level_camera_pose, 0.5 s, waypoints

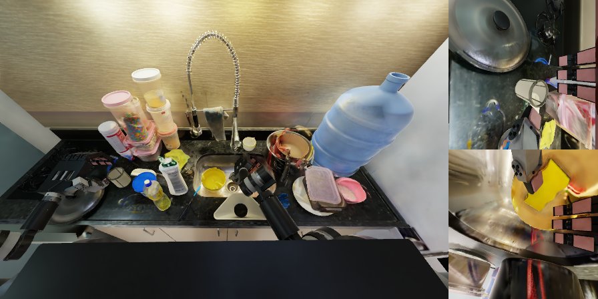R 168 800 481, -14 99 9, 69 3 72, 75, tips -27 90 163, -10 170 194, -16 192 168, -14 211 139. L -566 597 364, 77 31 55, 63 -24 -74, 87, tips -26 -96 160, 3 -186 191, -4 -210 167, -4 -228 136. Base. Camera 724, 0 74 67, 100 0 0
R542700370486599509569503572075t500500500i500500500m500500500r500500500 L359649341577531555563476426087t500500500i500500500m500500500r500500500 B500500500

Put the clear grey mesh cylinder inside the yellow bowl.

R530689370470592523556497583074 L359657343577531555563476426087
